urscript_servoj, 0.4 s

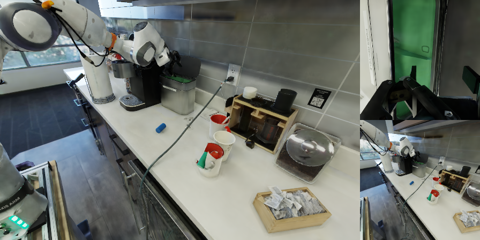R joints 25 30 -14 -88 11 163 84, 839 193 256, 70 14 -70, 69 14 71, 70. Camera 246 -573 521, 53 65 -54, 78 -62 1
servoj([0.4387, 0.5291, -0.2451, -1.5331, 0.1914, 2.8523, 1.4710])
rq_move(52)

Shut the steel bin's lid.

servoj([0.4436, 0.5254, -0.2497, -1.5321, 0.1882, 2.8413, 1.4777])
rq_move(51)
